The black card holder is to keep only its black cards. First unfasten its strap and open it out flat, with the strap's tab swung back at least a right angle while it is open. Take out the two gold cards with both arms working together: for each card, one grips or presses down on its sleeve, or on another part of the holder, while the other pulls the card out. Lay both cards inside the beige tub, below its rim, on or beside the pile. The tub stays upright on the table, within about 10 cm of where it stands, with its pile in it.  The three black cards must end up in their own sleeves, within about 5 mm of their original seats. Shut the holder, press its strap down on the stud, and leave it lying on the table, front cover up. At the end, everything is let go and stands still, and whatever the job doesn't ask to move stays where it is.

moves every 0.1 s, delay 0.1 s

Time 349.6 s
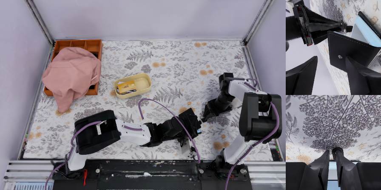C560 R574738356492600495538499408013 L554722344584545529458589484047

R514472504 L496506503502499498468
R520476508 L494504502502499497481
R520484508500499506500 L492510501502499497475
R518489507498499512500 L489517500502499498487
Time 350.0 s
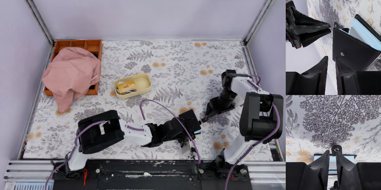C560 R577734356492599492537496407013 L553724344584545529458589484007

R512496506497498515500 L489519500502499498494
R505499504498497516500 L491517500
R499496504500496514500 L494510501502499497500
R496494506502497510500 L496505501502499497500
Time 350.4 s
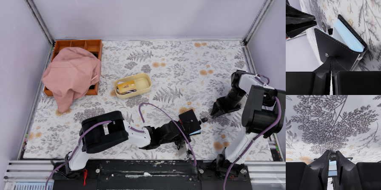C560 R582737356483598486536493407013 L551731343584546529457589483000

R496494507504498507500 L495504501502499498500
R497496507504498505500 L494506501
R498498507504499505500 L494506501
R498498506504499504500 L493507501
